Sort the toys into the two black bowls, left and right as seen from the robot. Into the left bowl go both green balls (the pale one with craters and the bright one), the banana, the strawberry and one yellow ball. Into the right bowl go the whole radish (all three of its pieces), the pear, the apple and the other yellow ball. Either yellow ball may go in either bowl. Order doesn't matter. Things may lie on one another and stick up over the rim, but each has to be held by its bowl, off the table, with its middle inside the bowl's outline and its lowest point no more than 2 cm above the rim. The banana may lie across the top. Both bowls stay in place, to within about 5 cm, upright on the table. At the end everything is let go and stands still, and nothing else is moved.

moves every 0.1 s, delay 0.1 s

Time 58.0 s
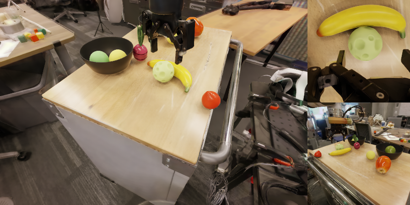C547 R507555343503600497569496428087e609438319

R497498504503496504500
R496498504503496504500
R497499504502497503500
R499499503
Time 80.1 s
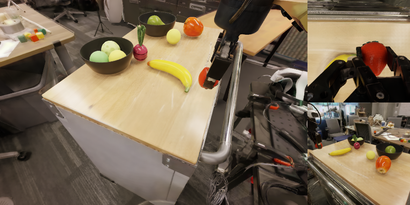C547 R531554320492600502460499408040e641433309

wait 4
R490499505
R481498510
R469496518
R458495523
R457496523
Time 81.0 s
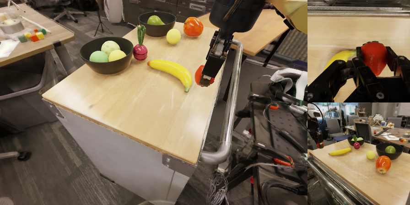C547 R527553323492600503459500409040e637433310

R454498524
R453498525
R451497526
R463498520
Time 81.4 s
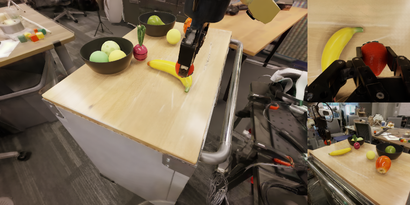C547 R516552329490599503458499409040e628434313

R463498520499498498490
R462497521499498498490
R458495524500497498490
R467496519500497498490
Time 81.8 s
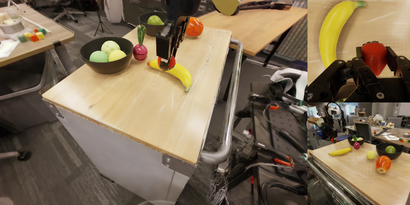C547 R504551336490599503457499410040e618435316

R465497520499497497490
R463497521499497497490
R457495524499497497490
R466497519499497498490
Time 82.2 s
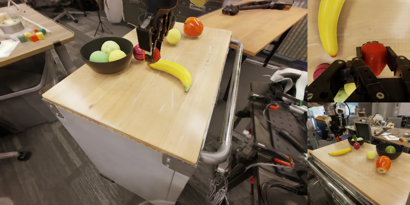C547 R496550341490599503458499409040e611438319

R464498520499497498490
R462498521499497497490
R457496524499497497490
R465497518500497497490
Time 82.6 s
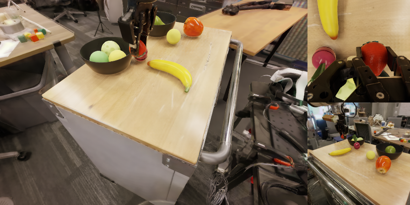C547 R487549347490599503458499409040e603441322

R463499519500497498490
R461500520500497498490
R456498523499497498490
R465499519499497498490
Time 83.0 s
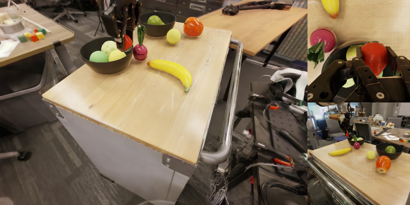C547 R477548352490599504457499410040e595446324

R463501520499497498490
R460502520499497498490
R455502522499497498490
R464502516499497498490
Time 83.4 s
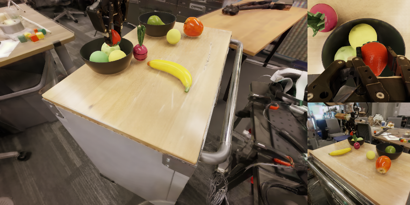C547 R468547359490599504457499410040e587452328

R462506517499497498490
R461509517499497498490
R460509517499497498490
R464514515500496498490
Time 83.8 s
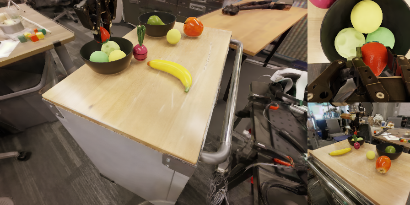C547 R458548365491600503457499410040e579461331

R469517511500496499490
R475517507500496499490
R480515504500496499490
R486509501500496498490
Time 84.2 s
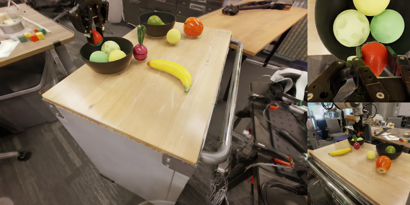C547 R451553369491600503457499410040e572470334

R490508499500496498490
R493507497500496498490
R495508496500496499490
R496510496500496499490
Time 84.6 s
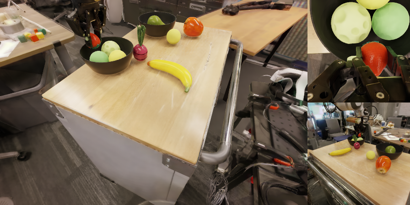C547 R449556370491600503457499410040e570475334

R497510496500496499490
R496508496500496499490
R496506496500496500490
R495503496500496500514
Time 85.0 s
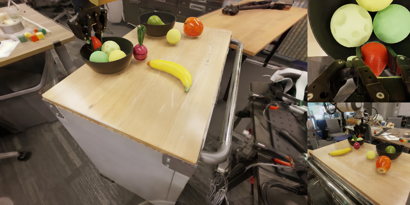C547 R449558370492600503457499410040e569476335

R495502496500496500514
R495501496500496500514
R495501496500496500509
R495501496
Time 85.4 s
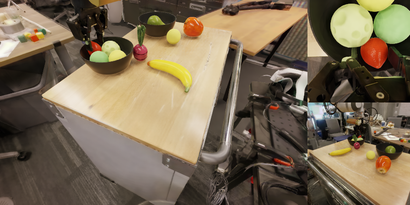C547 R449558370492600503458499409053e569476335

R496501495
R498501495
R500500496
R501500498
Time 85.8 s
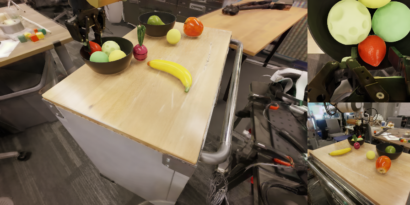C547 R448559369491600503460499408053e568477334

R502499499
R502499500
hold
hold
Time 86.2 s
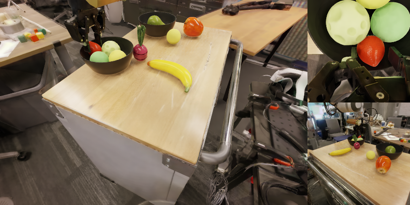C547 R448559369492600503460499408053e568478334

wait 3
R501489500500501500508
R501478500500502500508
R509460498500504500506
R517446496500507499500
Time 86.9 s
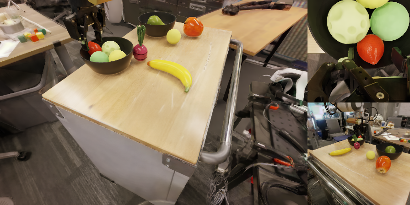C547 R448556369492600503460499408061e568477334

R530449492499509499500
R540456488499509498500
R549468486499509498500
R545481487500507497500
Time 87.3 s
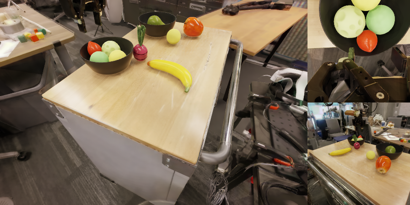C547 R453541368492600502454498411060e574468332

R549489486500507498500
R552493485500507499500
R557495484500508499500
R548496487500507500500
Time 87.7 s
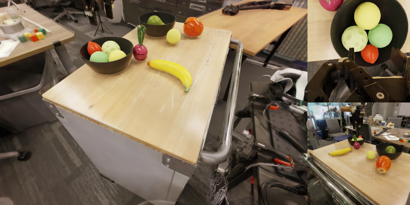C547 R463538366495600502451499413060e581459330

R550496486500507501500
R551498485501508501500
R555500483501508501500
R546500485501507502500
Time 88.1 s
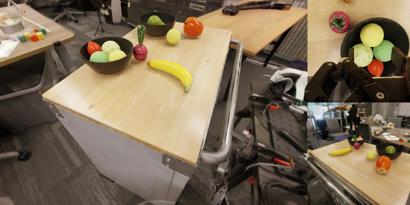C547 R475536363498600501446499416060e590450327

R548502484501507502500
R550504484501507502500
R555506483501507502500
R545504485501506502500
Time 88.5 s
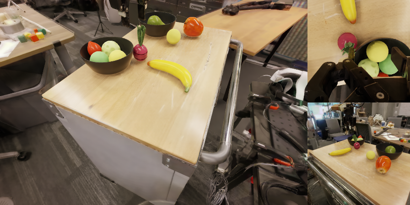C547 R487537360499600501442500418060e599443325

R546507485501506502500
R547510484501507502500
R550515484501508502500
R542513486501507503500
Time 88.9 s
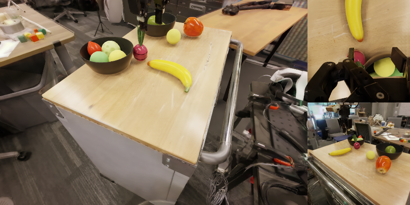C547 R498539357500600500438500421060e608439322

R539519487502507503500
R537525487502507503500
R536530487501507502500
R528523490501506502500
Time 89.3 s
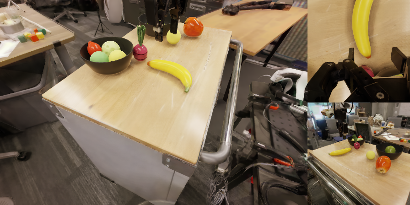C547 R508545354501600500434500425060e615437320

R520522492501506502500
R513520494502506503500
R510520495502506503500
R508520495502505503500
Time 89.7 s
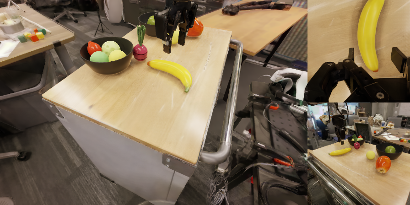C547 R514552353501600499431501428060e616436320

R506516496501505502500
R504514497501505502500
R502513497501505502500
R500514498501505502500
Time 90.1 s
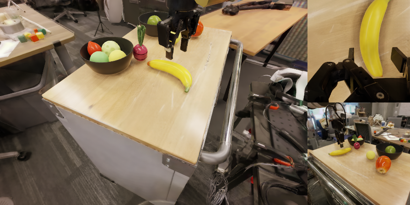C547 R515556352502600499428501430060e616436320

R500514498501505502500
R500514498501505502500
R500513498502504502500
R500510498502504502500
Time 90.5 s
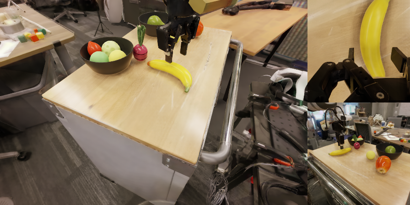C547 R515559352502600499426501433060e614437320

R500507498502503502500
R501505497502502502500
R501503497502501502500
R501503497502501502500
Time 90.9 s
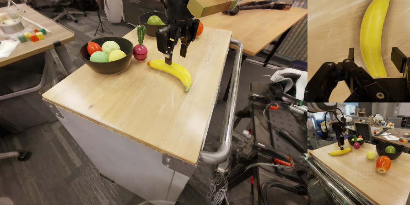C547 R515560353502600499425501434060e614437321

R501503497502501502500
R501503498
R502501498
R502499500
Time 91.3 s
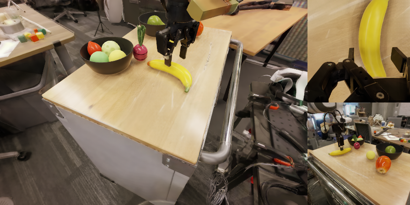C547 R515561352501600499424500434060e614437321

R502498500
R502497501
R502497501
R501498501
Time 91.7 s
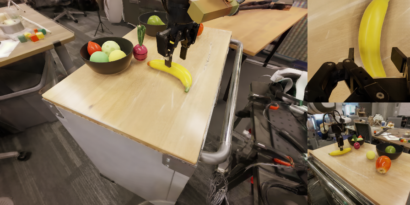C547 R515562352500600500425500434060e614437320

hold
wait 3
R500509501
R500519501
R500526501
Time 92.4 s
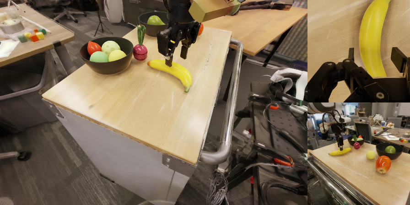C547 R516561352500600501425500434060e614437320

R498531502
R497526502
R496519503
R495511503499501500460
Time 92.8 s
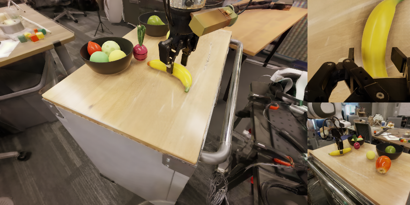C547 R517568351500600501425501434060e612438321

R495506503499501500460
R495504503499501500460
R495503502499500500460
R495504502499500500460
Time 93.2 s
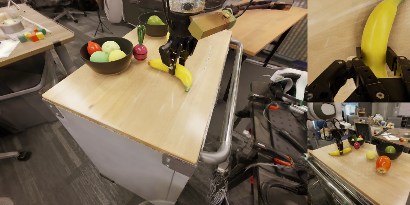C547 R517569352501600501424501434037e611438321

R495504502499500500466
R495504501499500500466
R495504501499500500466
R496504500
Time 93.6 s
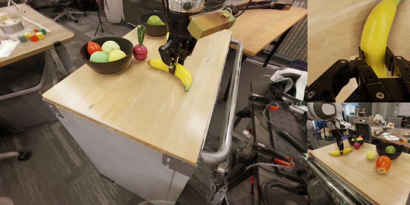C547 R516569352500600501424501435033e610438322

R497504500
R498504499
R498504499
R499496499
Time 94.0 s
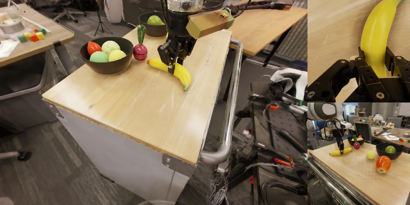C547 R516569352500600500424500435033e610438322

R499488499
R495475500500493500490
R493463501500487500490
R490455501500482499490
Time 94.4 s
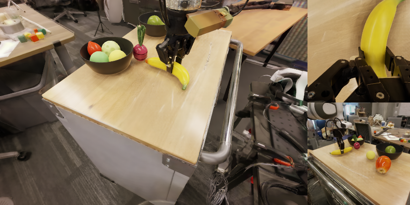C547 R514567353499600501426500433033e610438322

R490452502499480499490
R495462501499485498490
R501474500499491498490
R505484498499495498490
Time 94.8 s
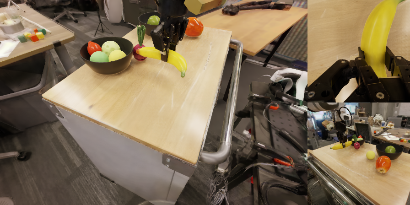C547 R509557354499600501437500422033e611438321

R507489497499497498490
R508490497499497499490
R507490497
R507490497
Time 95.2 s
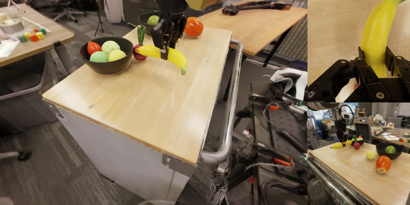C547 R509557354500600500439500421033e612438321

R505491498
R504494498
R502498499
R502502499
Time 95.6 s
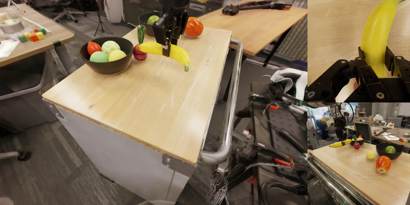C547 R510554353500600500440500420033e613437321

R502504499
R502504500
R501503500
hold
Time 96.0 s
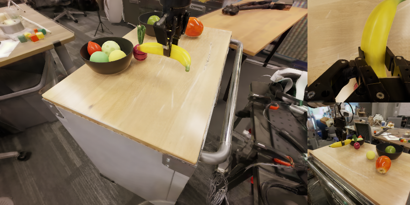C547 R511554353500600499440500420033e614437321

hold
R498501501
R498500501
R498500501
R498500501
R498500500
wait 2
